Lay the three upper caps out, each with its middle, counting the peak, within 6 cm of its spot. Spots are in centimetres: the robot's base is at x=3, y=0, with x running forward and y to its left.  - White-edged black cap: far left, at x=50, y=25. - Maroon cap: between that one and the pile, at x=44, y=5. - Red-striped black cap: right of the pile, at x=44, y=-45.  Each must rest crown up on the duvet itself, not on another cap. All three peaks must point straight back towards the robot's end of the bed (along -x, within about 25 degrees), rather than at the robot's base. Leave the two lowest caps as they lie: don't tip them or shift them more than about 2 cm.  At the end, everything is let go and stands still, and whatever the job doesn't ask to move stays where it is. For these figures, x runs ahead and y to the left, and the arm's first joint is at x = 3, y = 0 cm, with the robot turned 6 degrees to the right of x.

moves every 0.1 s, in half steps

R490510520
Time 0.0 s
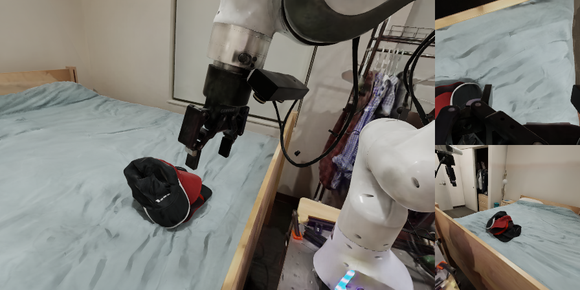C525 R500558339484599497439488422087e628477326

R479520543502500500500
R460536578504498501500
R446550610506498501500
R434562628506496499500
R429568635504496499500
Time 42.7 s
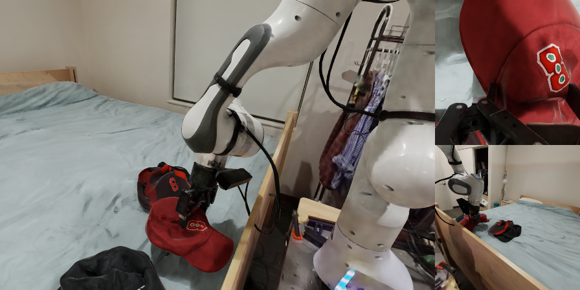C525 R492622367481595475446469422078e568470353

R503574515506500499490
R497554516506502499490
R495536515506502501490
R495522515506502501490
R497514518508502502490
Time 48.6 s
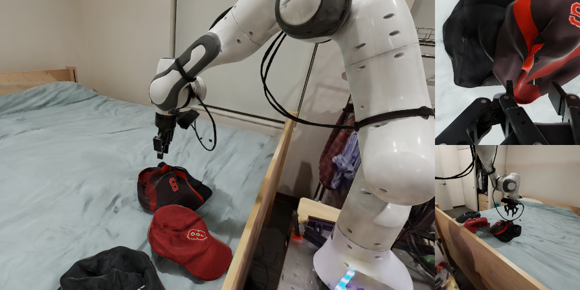C525 R457611442490600503480501402044e547488379

hold
hold
hold
hold
hold
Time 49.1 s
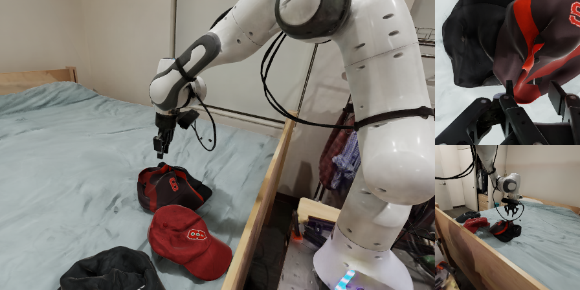C525 R457611442490599502480500402044e547488379

hold
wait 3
R500524502500502500500
R499546504500504502500
R499548506
R494558509
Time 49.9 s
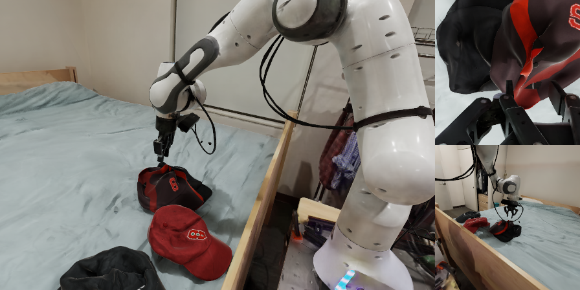C525 R458615441491600500479498402044e546490380

R490556510504504503500
R488552512505504505500
R486546511505504505500
R486532511505502505500
R486526509
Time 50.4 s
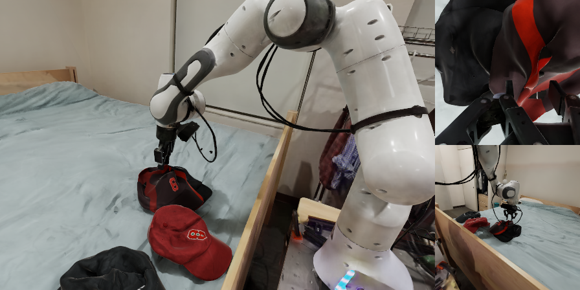C525 R458623441491600500478498402044e543493382

R486522509
R486522509
R486524509
R486526509
R486526509
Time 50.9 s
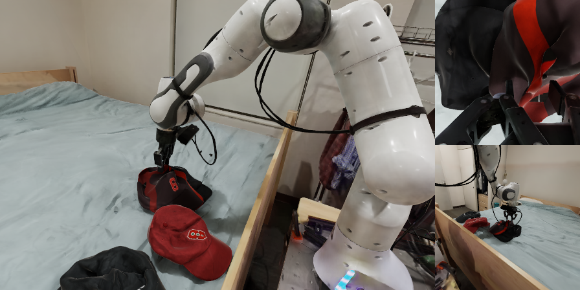C525 R458626441491600501478498402044e542495383

R486520509
R486514508
R486508508
R486506508
R488506508
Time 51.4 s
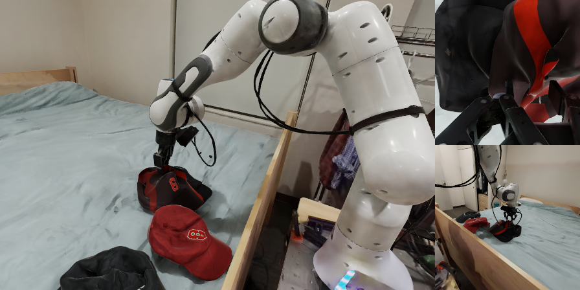C525 R457627442490600501478499402044e542496383

R488506508
R491506506
R493506503
R496504501
hold
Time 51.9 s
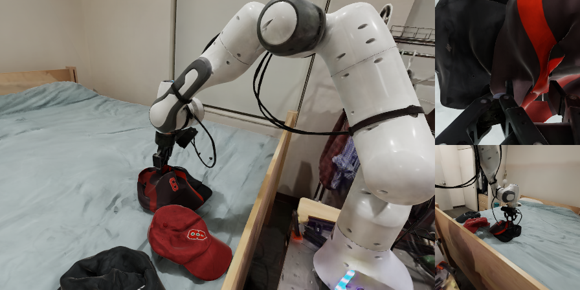C525 R456628442488599502478500402044e541497384

hold
hold
hold
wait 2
R504498501
R504498501
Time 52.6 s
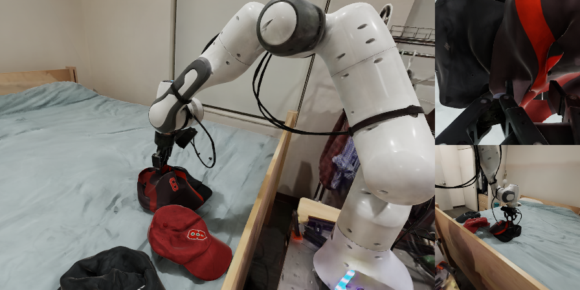C525 R455628442488599502477500403044e541497384

R504498501500500498460
R504498501500500498460
R504498501500500498460
R504498501500500498469
R504498501500500498479
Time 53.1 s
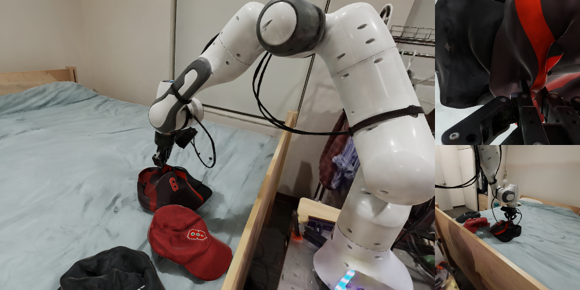C525 R455628442489599503477500403012e541497384

R504498501500500498487
R504498501498500498487
R504498501498500500487
hold
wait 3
R502484498
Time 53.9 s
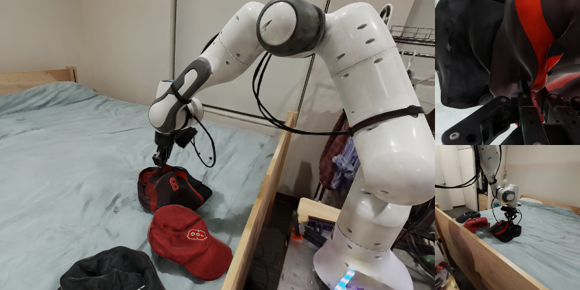C525 R456628443489599503477500403012e541496383

R502468498
R504438503
R503412505
R507390507
R511378508
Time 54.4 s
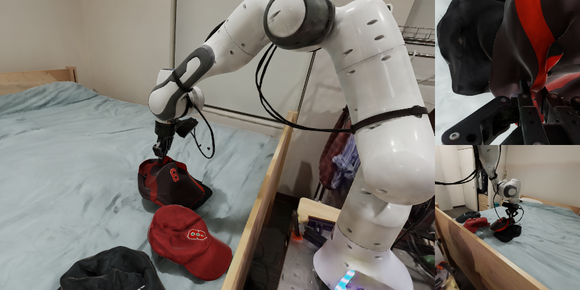C525 R456617444490599502477500403012e544493382

R509410504
R508446500
R505480495
R503500493
R503506493
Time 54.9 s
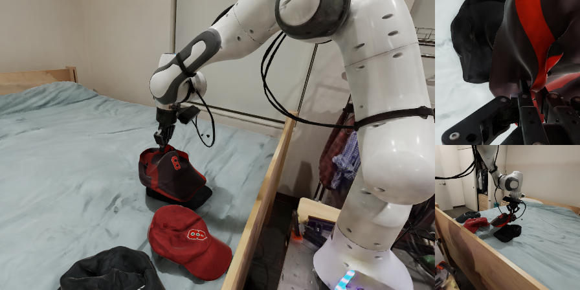C525 R457607445490599502476499403012e548488380

R501504494
R499500496
R496498497
R496496499
R496496499
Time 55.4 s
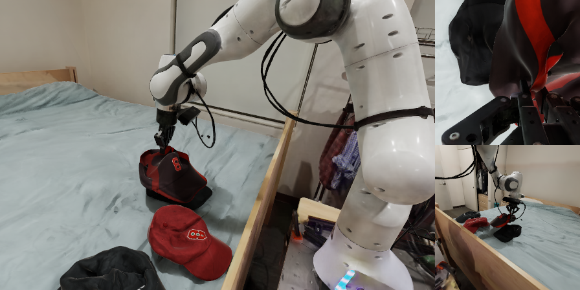C525 R457608444490599502477499403012e548488380

R498496502
hold
hold
hold
hold
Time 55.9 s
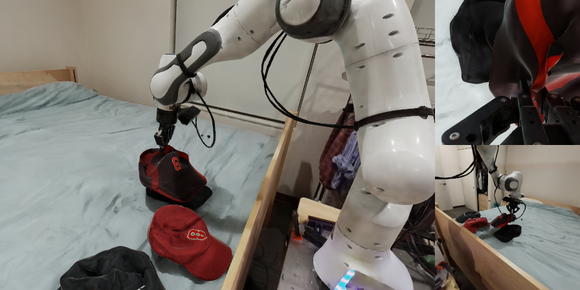C525 R457608445489599502477500403012e548488380

hold
hold
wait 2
R517500516498498500490
R536500534498496500490
R567498562494492499490
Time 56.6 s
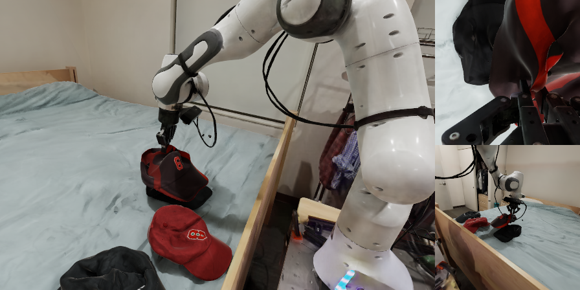C525 R459608447489599502479499402012e549488381

R590498583492490500490
R606496594490486500490
R612496595488486498490
R611494591486484497490
R605492590486484497490
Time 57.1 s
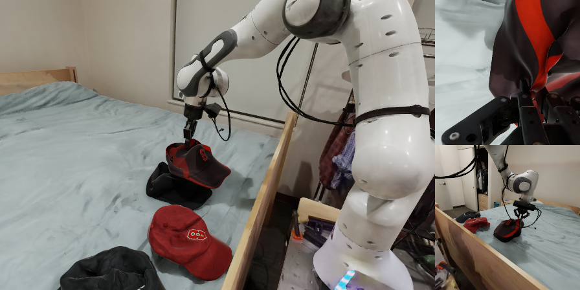C525 R481608466488599497486495401012e556488388

R599492590486484499490
R593496596486484499490
R591508599484484499490
R590520603484482499490
R587536607484484499490
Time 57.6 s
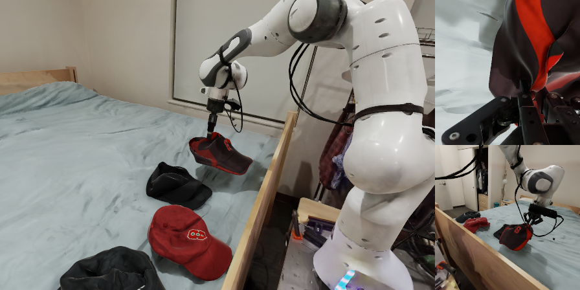C525 R502606483489599489495488401012e564490396

R587548609486484499490
R579562605486486499490
R574574600486486499490
R550586577488488500490
R529594559490492498490
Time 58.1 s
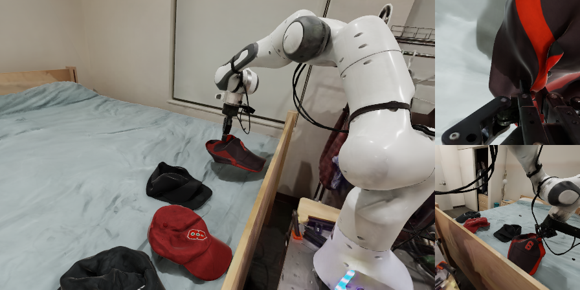C525 R518614498489598483503483401012e567501407

R507594536494494497490
R492588521494496497490
R487574516
R489564516
R488544518
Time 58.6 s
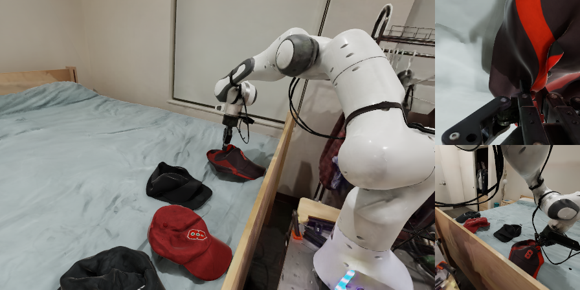C525 R520628500489597479505479402012e567510413

R490530518
R491520517
R491516517
R491516515
R491516515
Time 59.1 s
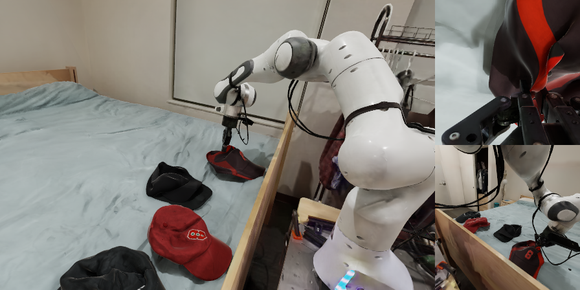C525 R519630501489597479505480402012e566512414

R493516513
R496512509
R501506506
R504500503
R506498499
